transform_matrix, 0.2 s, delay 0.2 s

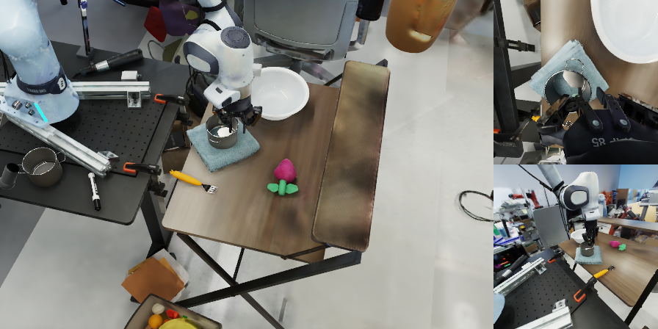R 535 74 78, 0 1 -100, 99 17 0, 36. Camera 791 -800 1220, -14 55 -83, 96 26 1
matrix: -0.172 0.985 0.003 0.535 0.985 0.172 0.007 0.074 0.006 0.004 -1.000 0.078; gripper: 0.036

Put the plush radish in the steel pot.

matrix: -0.153 0.988 -0.012 0.574 0.982 0.153 0.111 0.045 0.112 0.005 -0.994 0.123; gripper: 0.048
